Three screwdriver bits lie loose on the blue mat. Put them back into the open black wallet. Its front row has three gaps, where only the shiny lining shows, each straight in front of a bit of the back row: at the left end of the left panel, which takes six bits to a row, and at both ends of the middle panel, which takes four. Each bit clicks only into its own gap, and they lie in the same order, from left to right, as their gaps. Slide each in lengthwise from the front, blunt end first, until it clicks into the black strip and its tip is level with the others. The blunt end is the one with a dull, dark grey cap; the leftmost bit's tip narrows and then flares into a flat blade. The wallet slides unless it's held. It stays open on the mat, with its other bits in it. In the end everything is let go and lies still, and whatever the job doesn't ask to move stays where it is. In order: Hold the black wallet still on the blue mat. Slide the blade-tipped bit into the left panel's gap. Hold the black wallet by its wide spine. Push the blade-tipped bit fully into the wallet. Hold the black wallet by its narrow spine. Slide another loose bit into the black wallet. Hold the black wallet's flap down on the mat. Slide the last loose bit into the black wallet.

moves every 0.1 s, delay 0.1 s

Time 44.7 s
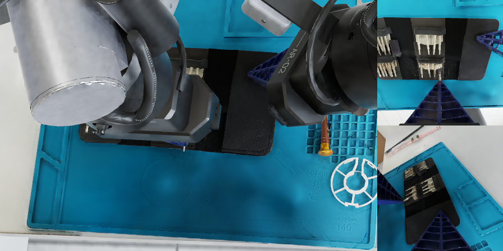C568 R446716320420557519542530586000e530652252 L430713304500600500599500488002e373628283

R500502501
R500502501
R500502501
R500502501
R500502501
R500502501
R500502501 L500502501500501500500
R500502501 L499505502
R500502501 L499506503
R500502501 L500505503
R500502501 L501503503
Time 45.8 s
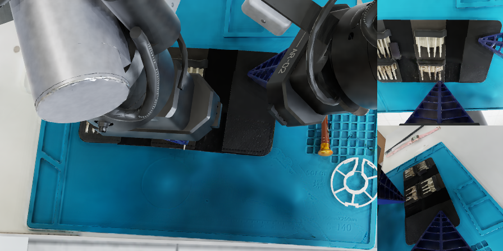C568 R446716320420557519542530586000e530652252 L430715305499600500599501487002e373629283

R500502501 L501502504
R500502501 L500502505
R500502501 L501501505
R500502501 L501500505
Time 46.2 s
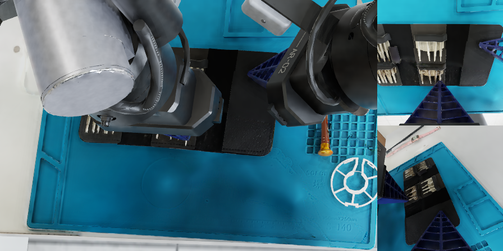C568 R446716320420557519542530586000e530652252 L430716307499600500599501487002e374629283

R500502501 L501500506
R500502501 L500500505
R500502501
R500502501
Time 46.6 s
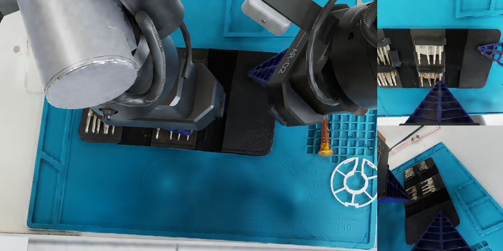C568 R446716320420557519542530586000e530652252 L431716308499600500599501487002e375629283

R500502501
R500502501
R500502501
R500502501
R500502501
R500502501
R500502501
R500502501
R500502501
R500503501
R500503501 L500500501500501500514
R500502500 L500500500500501500507
R500502500
R501503500 L499500498
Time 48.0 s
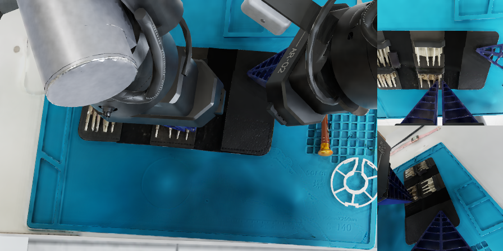C568 R446716321420557520542530586000e530653252 L431716309500600501599500486007e375629283

R501503500 L500500498
R501502500 L500500498
R501502500
R500501500 L500497498
R500499500 L500494498
